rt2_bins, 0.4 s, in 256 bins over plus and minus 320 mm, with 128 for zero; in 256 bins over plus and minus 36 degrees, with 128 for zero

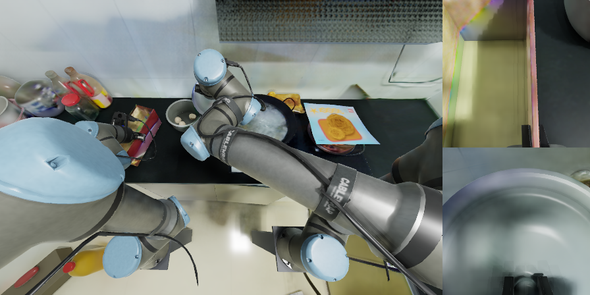R 576 48 296, 58 2 -81, -13 -98 -12, 22. L 494 425 95, 51 -10 -86, -24 -97 -3, 5. Camera 79 7 773, 46 1 -89, 1 -100 0

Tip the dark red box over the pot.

0 128 128 128 128 128 128 254 128 128 128 128 128 128 124
